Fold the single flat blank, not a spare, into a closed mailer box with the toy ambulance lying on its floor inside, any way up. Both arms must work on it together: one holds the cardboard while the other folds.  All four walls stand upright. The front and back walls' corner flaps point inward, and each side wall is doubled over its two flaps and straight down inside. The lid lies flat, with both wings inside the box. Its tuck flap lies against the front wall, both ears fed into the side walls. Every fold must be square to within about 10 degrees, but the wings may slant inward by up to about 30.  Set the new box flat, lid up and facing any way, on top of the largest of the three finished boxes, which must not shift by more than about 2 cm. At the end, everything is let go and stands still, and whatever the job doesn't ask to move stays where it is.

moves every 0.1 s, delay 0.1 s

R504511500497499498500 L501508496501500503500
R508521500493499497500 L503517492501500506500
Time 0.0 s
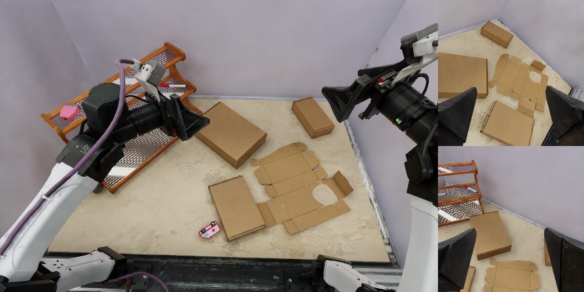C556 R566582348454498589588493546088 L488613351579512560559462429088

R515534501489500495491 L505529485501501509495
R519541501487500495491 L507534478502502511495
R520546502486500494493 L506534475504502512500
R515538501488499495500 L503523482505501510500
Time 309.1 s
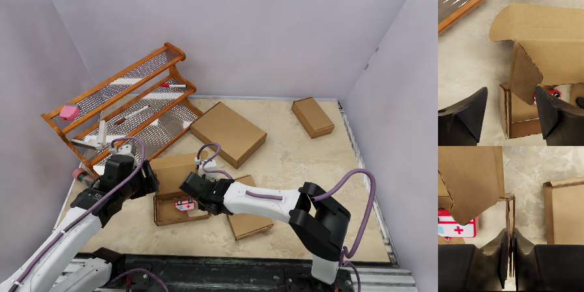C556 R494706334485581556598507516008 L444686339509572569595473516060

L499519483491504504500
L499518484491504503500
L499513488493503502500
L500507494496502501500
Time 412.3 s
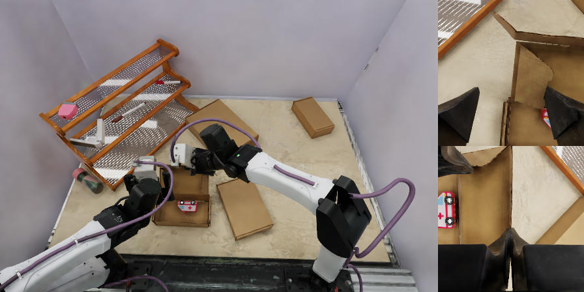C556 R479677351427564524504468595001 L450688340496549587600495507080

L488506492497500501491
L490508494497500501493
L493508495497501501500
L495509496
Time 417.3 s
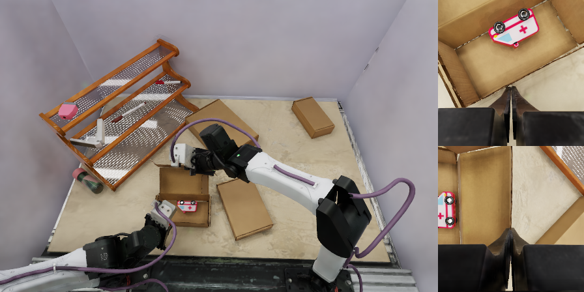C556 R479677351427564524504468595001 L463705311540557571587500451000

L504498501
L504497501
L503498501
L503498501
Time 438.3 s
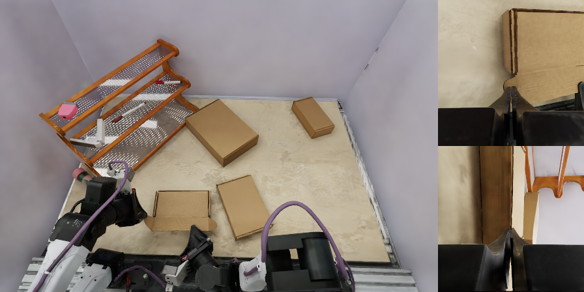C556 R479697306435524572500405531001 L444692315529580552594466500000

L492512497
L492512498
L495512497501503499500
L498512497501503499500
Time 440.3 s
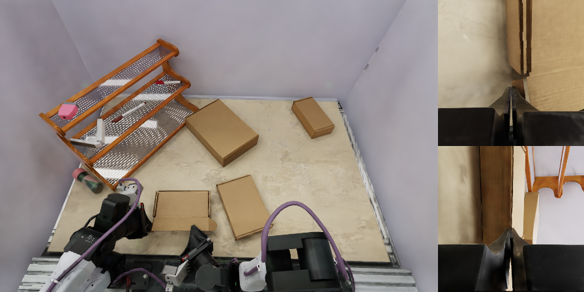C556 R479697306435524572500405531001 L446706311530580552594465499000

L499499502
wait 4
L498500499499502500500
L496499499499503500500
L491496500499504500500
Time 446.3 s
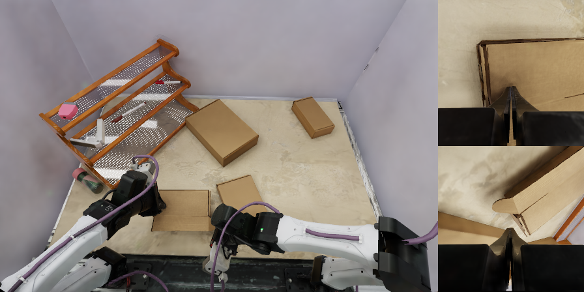C556 R498695309449584517422446532000 L456700326530578554594465499000

R496504503501497504500 L499505495
R494504499501496504500 L499505495
R495504499501497503500 L499505495
R496505498501497502500 L499505495
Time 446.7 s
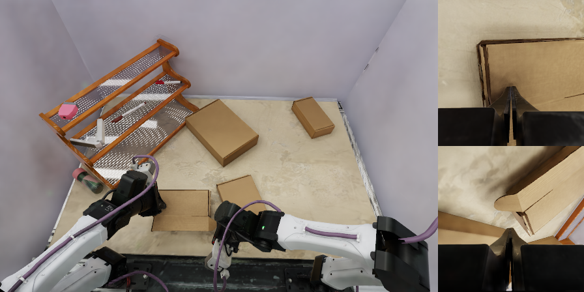C556 R499697310448584518423445532000 L456700326530578554594465499000

R496506498501497502500 L499505495
R496507497501497501500 L499505495
R497506498500497501500 L499505495
R497503498500497501500 L499505495
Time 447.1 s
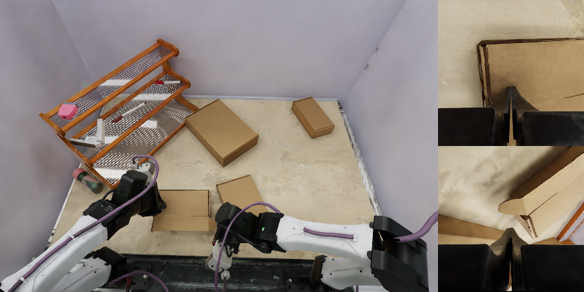C556 R499699310448584518423445531000 L456700326530578554594465499000

R497501498501497501500 L499505495
R497500498501497501500 L499505495
R497500498501497501500 L499505495
R497500498501497501500 L499505495
R497500498501497501500 L499505495
R497500498 L499505495
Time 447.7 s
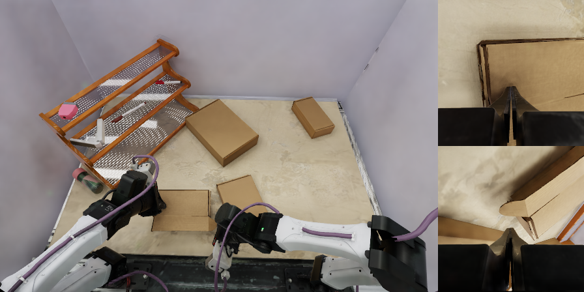C556 R499700310448584518422445531000 L456700326530578554594465499000

R497500498 L499505495
R498499498 L499505495
R498500498 L499505495
L499505495
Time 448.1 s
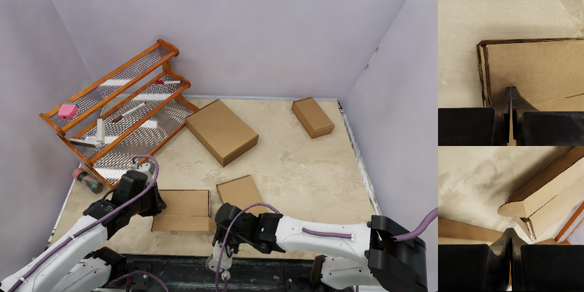C556 R499700310447583518422444529000 L456700326530578554594465499000

L499505495
L499505495
L499505495
L499505495
L499505495
R499502501 L499505495
R498503501500501501500 L499505495
R496507500 L499505495
R495510500 L499505495
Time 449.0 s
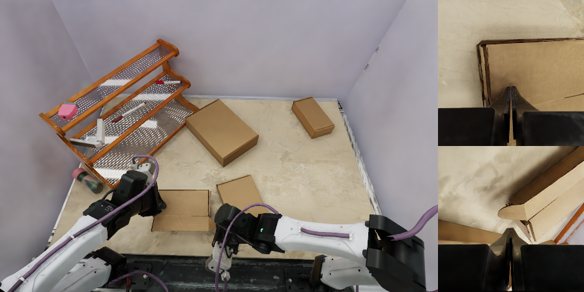C556 R498701309447583517422444529000 L456700326530578554594465499000

R492511499 L499505495
R491510500 L499505495
R492506501500502502500 L499505495
R492503503500503502500 L499505495
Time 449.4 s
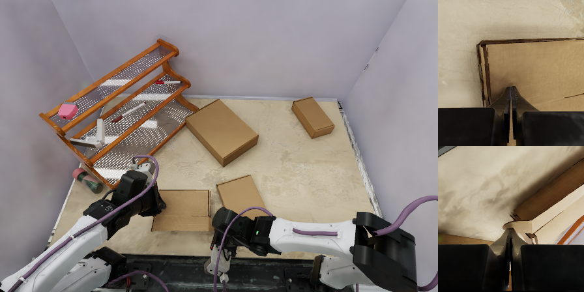C556 R497705308448584516421445528000 L456700326530578554594465499000

R492502503500503502500 L499505495
R492503503500503502500 L499505495
R492501503501503502500 L499505495
R493498503501503502500 L499505495
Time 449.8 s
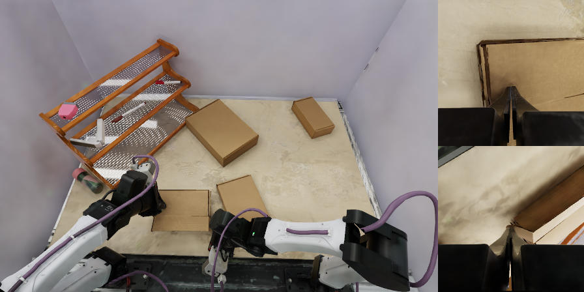C556 R495708308447584515421445528000 L456700326530578554594465499000

R493497503501503501500 L499505495
R495496504501503501500 L499505495
R496496505501504501500 L499505495
R496493507501504502500 L499505495
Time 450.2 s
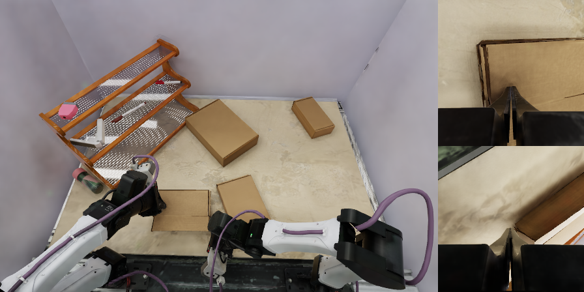C556 R494709307448584514420446527000 L456700326530578554594465499000

R495492507501504502500 L499505495
R495492507501504502500 L499505495
R495492507501504502500 L499505495
R495492507501503502500 L499505495
R496493505501503502500 L499505495
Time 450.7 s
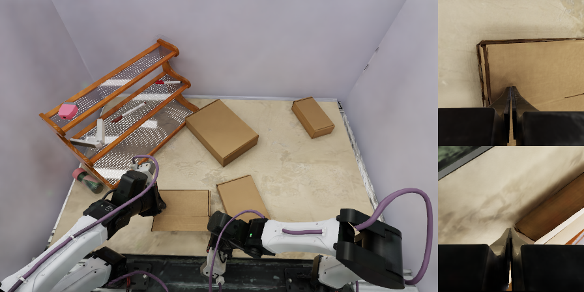C556 R494709307448584514421446528000 L456700326530578554594465499000

R498496504 L499505495
R500498503 L499505495
R500499502 L499505495
L499505495
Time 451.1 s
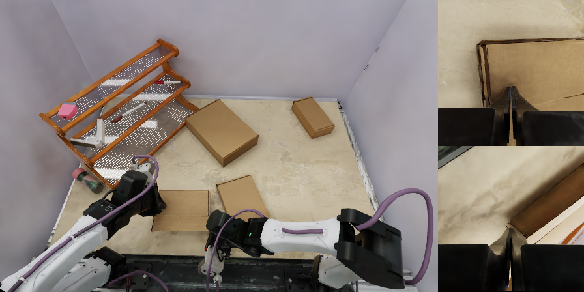C556 R493708308447583516422445530000 L456700326530578555594465499000

L499505495
L499505495
R504500499 L499505495
R507499498500499499500 L499505495
R513494497 L499505495
R518490495500499498500 L499505495
R518479493 L499505495
R517473492 L499505495
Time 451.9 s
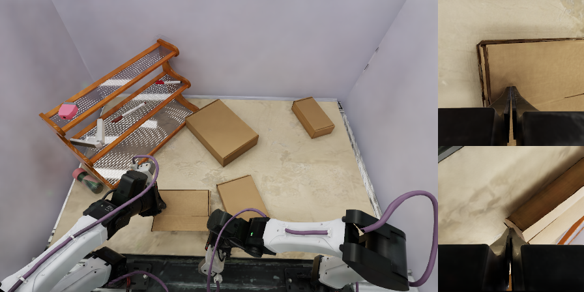C556 R493706308446583517423444530000 L456700326530578555594465499000

R513477493499499497500 L499505495
R507479495500499498500 L499505495
R505488496 L499505495
R507496496 L499505495
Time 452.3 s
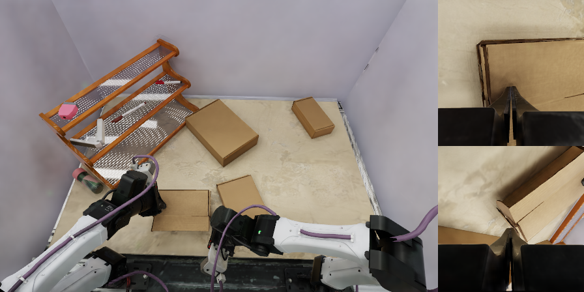C556 R495697308445582517423443529000 L456700326530578555594465499000

R506498495 L499505495
R505498496 L499505495
R503497496 L499505495
R503496496 L499505495
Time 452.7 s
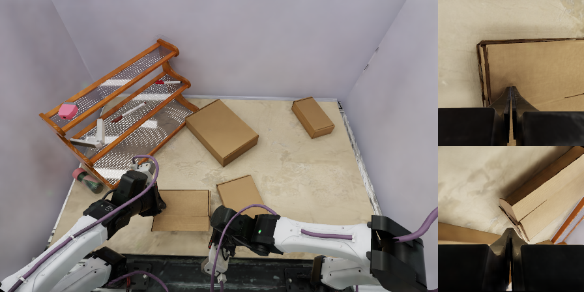C556 R496697307447583517422444530000 L456700326530578555594465499000

R502496496 L499505495
R502497497 L499505495
L499505495
L499505495
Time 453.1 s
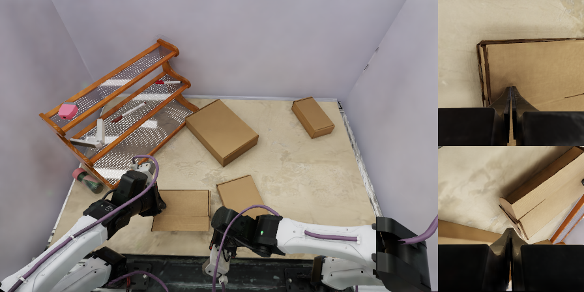C556 R497696306447583517422444529000 L456700326530578555594465499000

L499505495
L499505495
L499505495
R497498500500501500500 L499505495
R494496499 L499505495
R486490498501505501500 L499505495
R479486498502509502500 L499505495
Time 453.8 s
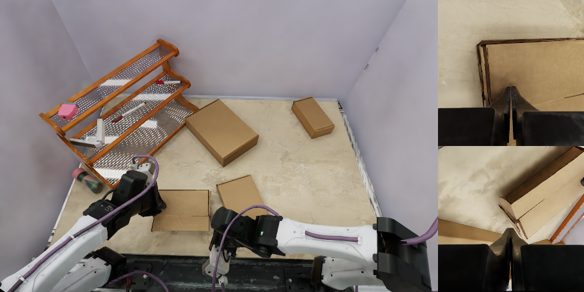C556 R496695306446583517422444529000 L456700326530578555594465499000

R477491500503516504500 L499505495
R480498503505522506500 L499505495
R484505506506527506500 L499505495
R483504508508529509500 L499505495
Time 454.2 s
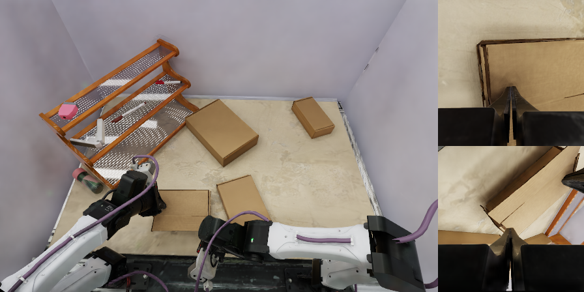C556 R489692304446581525427441534000 L456700326530578555594465499000

R480500510509530511500 L499505495
R479497511509530512500 L499505495
R479496511509530513500 L499505495
R480496510510530513500 L499505495
